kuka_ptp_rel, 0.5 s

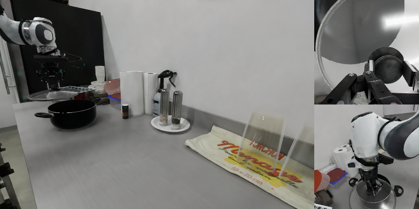R joints 15 25 29 -112 -17 133 -25, 458 409 203, 0 0 -100, -98 19 0, 47. Camera 268 -613 400, 67 67 -31, 72 -70 4

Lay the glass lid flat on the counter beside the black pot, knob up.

PTP_REL {A1 0.23, A2 0.07, A3 -0.01, A4 0.03, A5 -0.08, A6 0.05, A7 0.15}
GRIP(6.1)
